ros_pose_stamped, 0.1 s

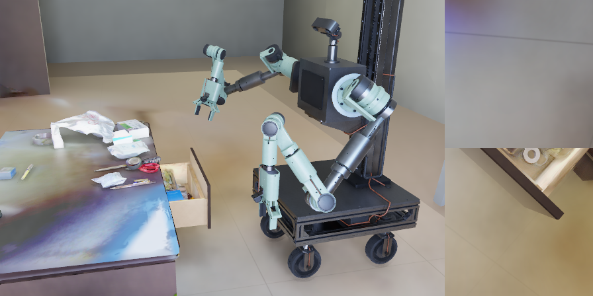R 501 -444 599, 30 2 -95, 62 -77 18, 75. L 500 466 488, 0 1 -100, 2 -100 -1, 75. Base. Head 0 52. Camera 1010 1708 1241, -26 -90 -34, -96 27 0
right_pose: {position: {x: 0.5006, y: -0.4436, z: 0.5992}, orientation: {x: 0.928, y: 0.339, z: 0.148, w: 0.045}}
right_gripper: {position: 0.0754}
left_pose: {position: {x: 0.4997, y: 0.4657, z: 0.4880}, orientation: {x: -1.000, y: -0.009, z: 0.000, w: 0.006}}
left_gripper: {position: 0.0754}
base: {forward: 0.0000, left: 0.0000, turn_left: 0.000}
head: {pan: 0.000, tilt: 0.907}

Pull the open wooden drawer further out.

right_pose: {position: {x: 0.5006, y: -0.4436, z: 0.5991}, orientation: {x: 0.928, y: 0.339, z: 0.148, w: 0.045}}
base: {forward: 0.0092, left: 0.0033, turn_left: -0.004}
